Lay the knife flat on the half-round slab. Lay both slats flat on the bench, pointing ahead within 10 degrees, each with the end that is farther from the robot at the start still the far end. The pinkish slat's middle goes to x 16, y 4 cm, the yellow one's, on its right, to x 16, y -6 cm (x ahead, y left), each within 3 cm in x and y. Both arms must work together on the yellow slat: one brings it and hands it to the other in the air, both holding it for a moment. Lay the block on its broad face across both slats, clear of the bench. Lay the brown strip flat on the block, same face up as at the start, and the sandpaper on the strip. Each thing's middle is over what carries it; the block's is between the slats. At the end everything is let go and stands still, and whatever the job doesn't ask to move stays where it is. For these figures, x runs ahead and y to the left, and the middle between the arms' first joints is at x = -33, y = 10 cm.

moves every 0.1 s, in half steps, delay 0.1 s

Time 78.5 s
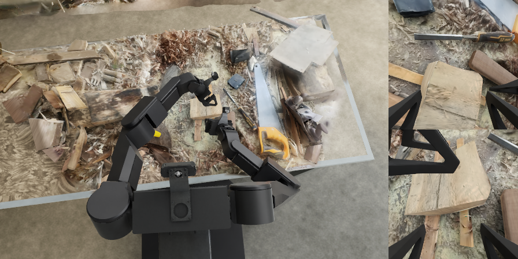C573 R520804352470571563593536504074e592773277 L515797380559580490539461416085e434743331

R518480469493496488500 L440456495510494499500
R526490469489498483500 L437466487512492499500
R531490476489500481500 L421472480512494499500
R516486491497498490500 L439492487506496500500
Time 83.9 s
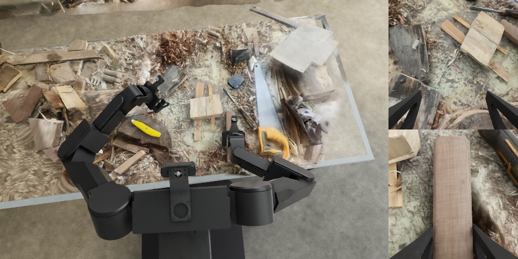C573 R540817339500590544600501499047e601764282 L462779372554580528559488420085e379745305

R502500500500500500460
R502500500500500500460
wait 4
R502486500
R500472500
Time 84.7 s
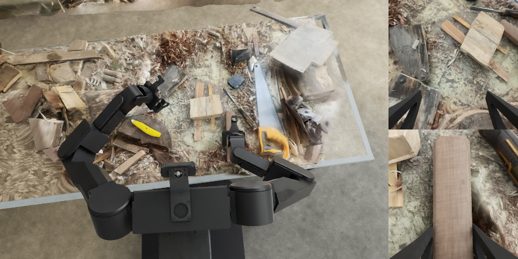C573 R540817339499590543600501499047e601763282 L462779372554580528559488420085e379745305

R498444502502496500490
R496420510506492500490
R478402531510490501490
R460402544512488501490
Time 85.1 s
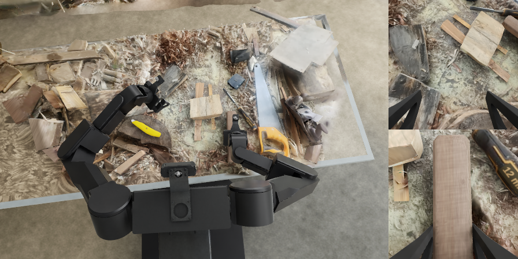C573 R540809338500591541600501499047e602760285 L462779372554580528559488420085e379745305

R445434557512488501490
R439468561508488502490
R435494557504490502490
R464496540
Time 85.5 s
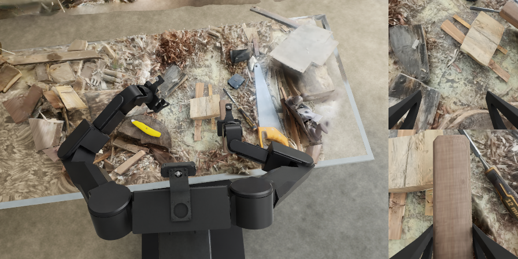C573 R530799349496589545600501506047e597757298 L462779372554580528559488420085e379745305

R466494542504496498490
R455494552504494498490e463488554
R441488565506492500490e451488566
R462484548506494498490
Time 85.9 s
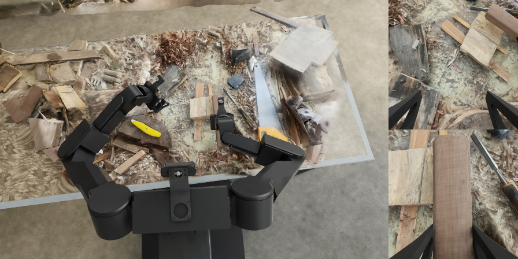C573 R523799355495589545600501509047e591758304 L462779372554580528559488420085e379745305

R468492542504496498490
R457496550502494498490
R445490559504494498490
R460484546506496500490
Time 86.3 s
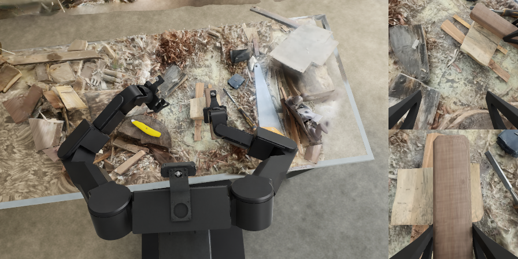C573 R516799364494589546599500512047e585758311 L462779372554580528559488420085e379745305

R474498535
R476508531502498498490
R472508531
R475500529
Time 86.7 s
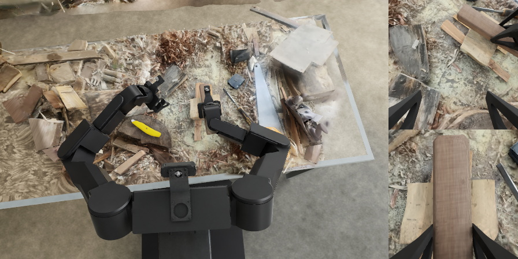C573 R511801369494588546599500514047e579758314 L462779372554580528559488420085e379745305

R485496523504498500490
R489496519
R493496516
R491500512
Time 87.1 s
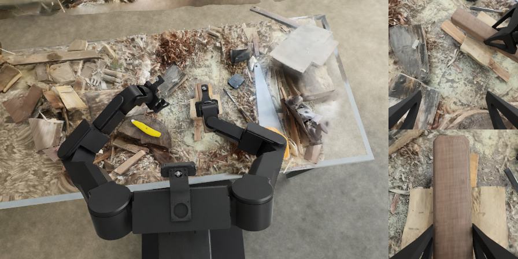C573 R509804372494588547599499515047e576759315 L462779372554580528559488420085e379745305

R492504508
R492504508
R494504504
R494502502
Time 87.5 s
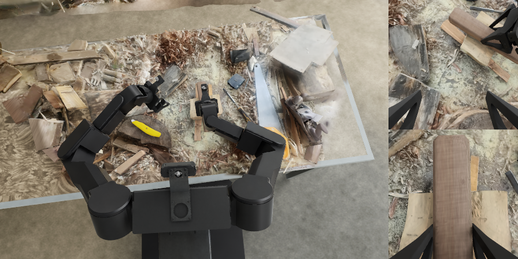C573 R509805373494588548599499515047e575760315 L462779372554580528559488420085e379745305

R492496502502498502520
R492496502502498502520
R494496502500500500518
R494498500
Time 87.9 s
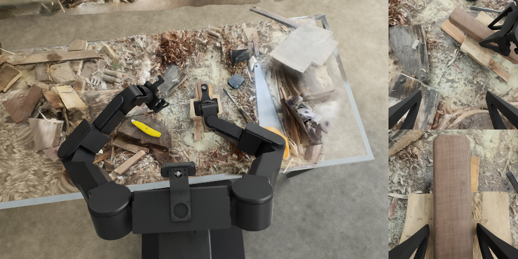C573 R509805373493587548599499515064e575760315 L462779372554580528559488420085e379745305

R492496502
R494496502
hold
hold
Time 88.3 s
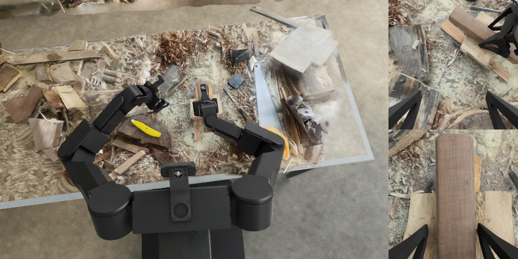C573 R508805373493588548599500515066e575760315 L462779372554580528559488420085e379745305

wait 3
R500476498
R500454496
R513444515504508500532
R531448530506520500532
R550470543504530498519
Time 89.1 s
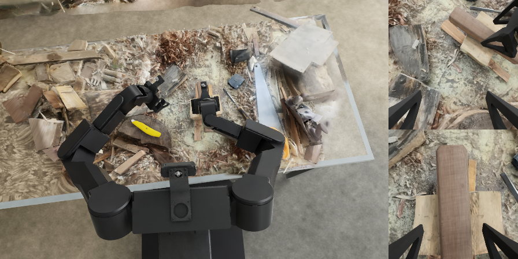C573 R509797375497588548600499507095e574757318 L462779372554580528559488420085e379745305

R557484553502534498500
R542492540500524498500
R540490542502526498500
R544490548502532498500
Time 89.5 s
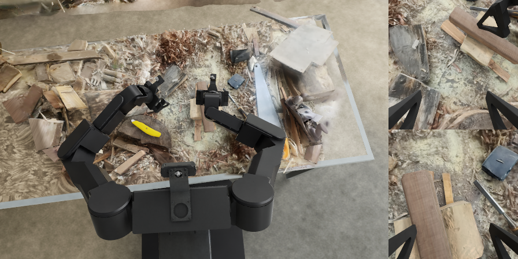C573 R518796381507588547599497490097e574754321 L462779372554580528559488420085e379745305

R532490540502522500500e493478520
R538492542502524500500e493478520
R550496547500532496500
R559508555500538496500
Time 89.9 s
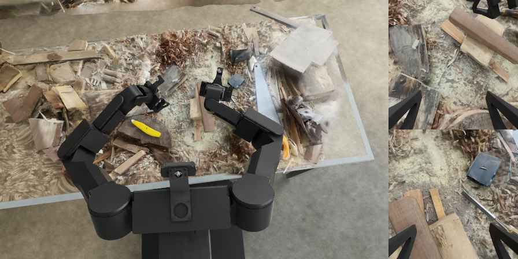C573 R526796390518588545595496469097e571751325 L462779372554580528559488420085e379745305

R555508557500536498500
R544508540500526500500
R546512538500526500500
R548522542498530500500
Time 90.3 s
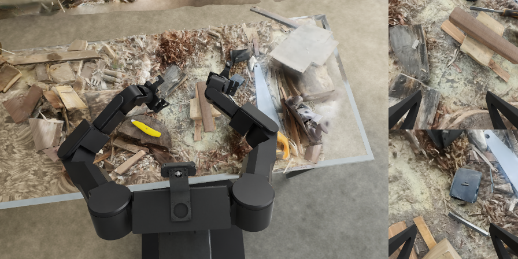C573 R534797398527587542588495453097e566750327 L462779372554580528559488420085e379745305

R542520540498526500500
R538520534498524502500e462510506
R541522528500524502500e464510504
R535530520498524502500
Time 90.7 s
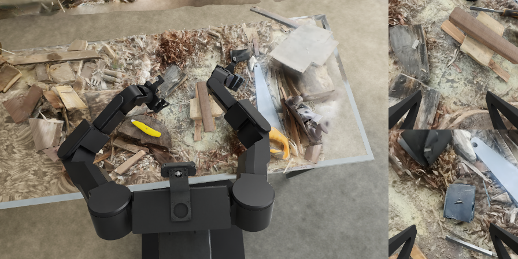C573 R541801406535586538579495439097e560751329 L462779372554580528559488420085e379745305

R527526513496520502500
R515508511498512502500
R510508508
R510514506
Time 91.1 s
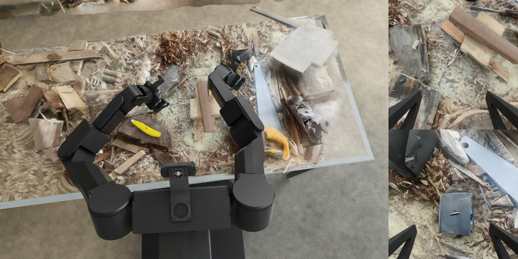C573 R545805409539586533573493432097e554751330 L462779372554580528559488420085e379745305

R508518500
R506518500
R504518500
R504520498
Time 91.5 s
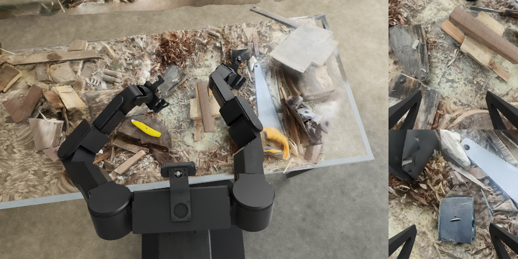C573 R547807410539586534573493432097e553752330 L462779372554580528559488420085e379745305

R506520500
R504514498
R502510496
R500504498
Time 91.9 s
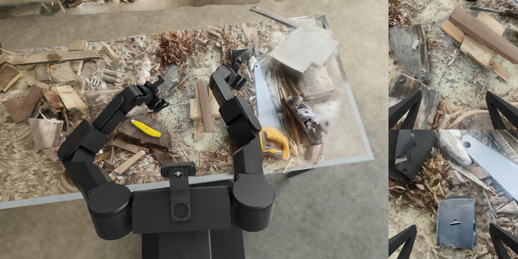C573 R548809410539586533573493432097e552752330 L462779372554580528559488420085e379745305

R500504498
R500504498
R500504498
hold
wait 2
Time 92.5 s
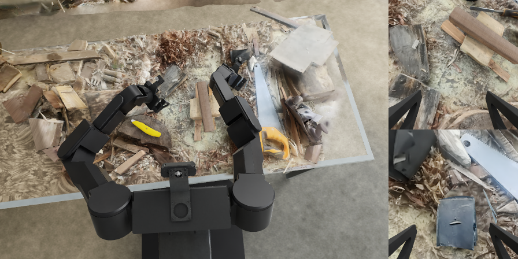C573 R548809410538586533573494431097e553752330 L462779372554580528559488420085e379745305

R504512498502502502500
R508520498
R508528492500504504500
R505528486
R501526488
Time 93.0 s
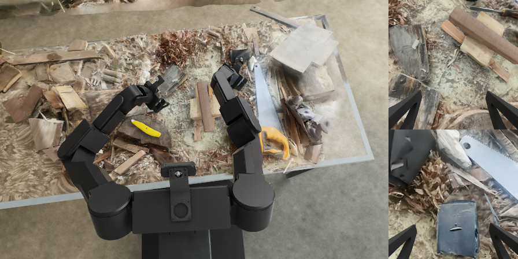C573 R549811411537586534571497430097e552753329 L462779372554580528559488420085e379745305

R500522494
R500524494
R502524494
R504520494
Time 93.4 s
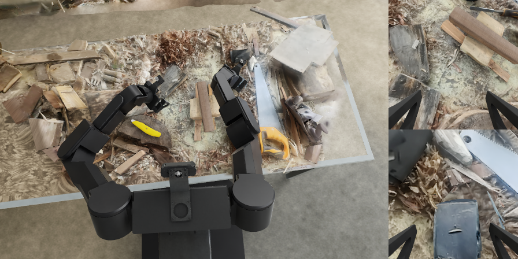C573 R549814411537586535572497430097e552754329 L462779372554580528559488420085e379745305

R502514494
R500510496
R498508496498500500466
R498506496498500500466
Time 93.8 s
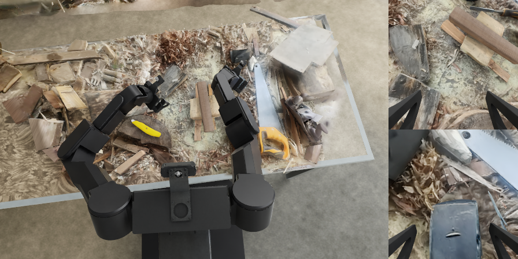C573 R550816411537586534571497430084e551754329 L462779372554580528559488420085e379745305

R500504498500500500480
R500504498
R500504498
R500504498
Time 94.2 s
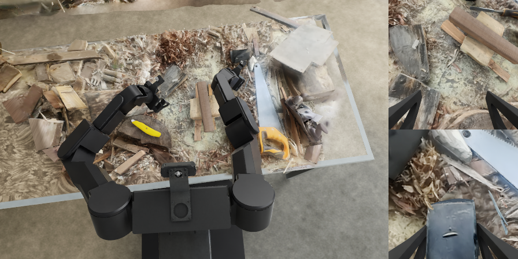C573 R550816411537586534571497430063e551754329 L462779372554580528559488420085e379745305

R498504496
R500504496
R498504498498500500467
R500502498500500500467
R500500500500500500471
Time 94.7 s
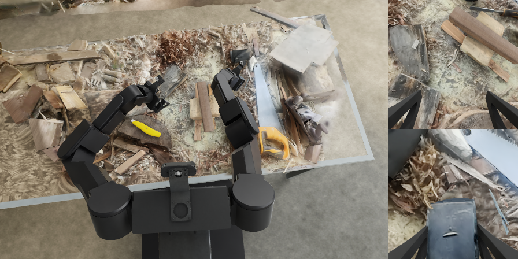C573 R550817411537586534571497430060e551754329 L462779372554580528559488420085e379745305

R500498500500500500471
R502500500500500500471
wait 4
R502486498
R500470498
R492444498502492496490
R490424494504486496490
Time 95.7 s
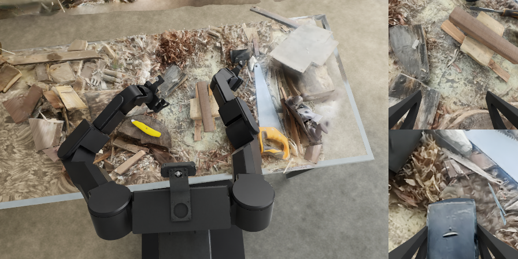C573 R548814409535588531571496430060e553754329 L462779372554580528559488420085e379745305

R475414485508476496490
R457412472510468497490
R444436463510460497490
R440460459510454497490
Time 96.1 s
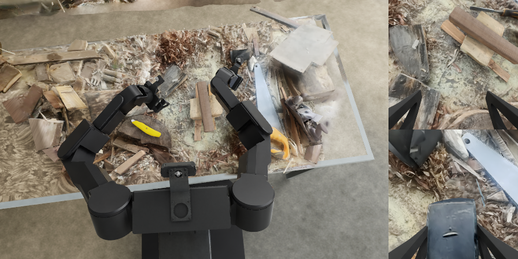C573 R541798403530587539582497443060e565753326 L462779372554580528559488420085e379745305

R440482451508456498490e540520468
R443488447506458498490e534520470
R460492464502474500490
R462486468504474498490
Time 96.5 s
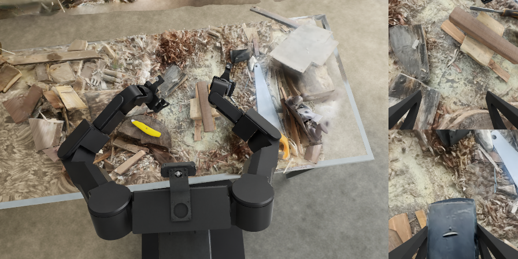C573 R531797393518586547594499466060e572756321 L462779372554580528559488420085e379745305

R458484462506466498490
R468492464504474500490
R466496460504474500490
R454490458504466498490
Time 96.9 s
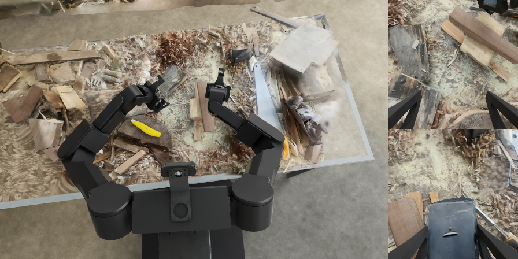C573 R524795388510585552598500481060e575757319 L462779372554580528559488420085e379745305

R466492462504474498490
R466494462504474498490
R462492460504468498490
R470494464504476498490
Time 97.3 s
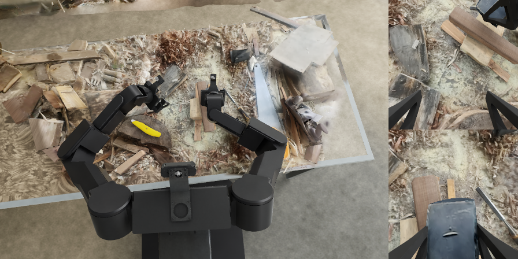C573 R516794380499584554600500501060e577757317 L462779372554580528559488420085e379745305

R477506471502488498490
R479514475502492498490e498502498
R477518475502492498490
R479514475500492500490
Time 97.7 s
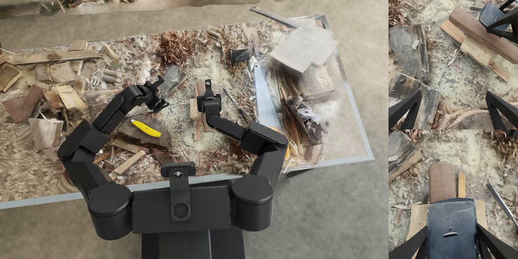C573 R512795376495583556600499510060e578758315 L462779372554580528559488420085e379745305

R487508485
R490510492
R490512494
R492518492
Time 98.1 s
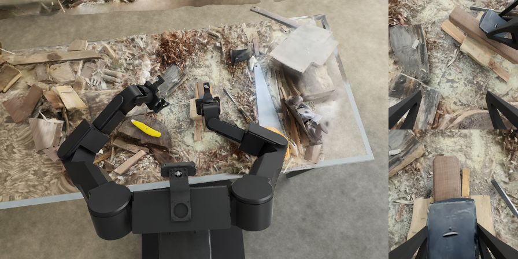C573 R510797373494583556599499511060e577759314 L462779372554580528559488420085e379745305

R490518494
R492518496
R494514498
R494510498
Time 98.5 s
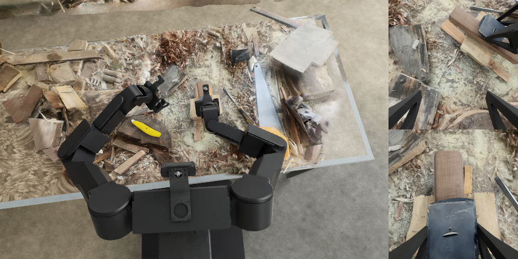C573 R510799373494583556599499512060e577761313 L462779372554580528559488420085e379745305

R496508500
R496506500500498498523
R496506498498498498523
R496504498500498500520
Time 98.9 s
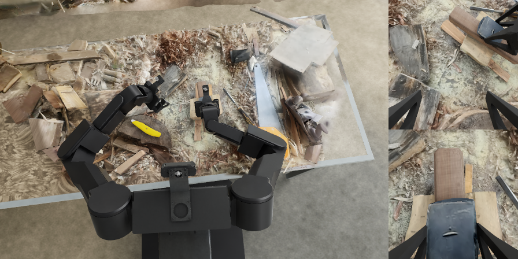C573 R509800373494583556599499512078e577761313 L462779372554580528559488420085e379745305

R496504500
R498504498
R498504498
hold
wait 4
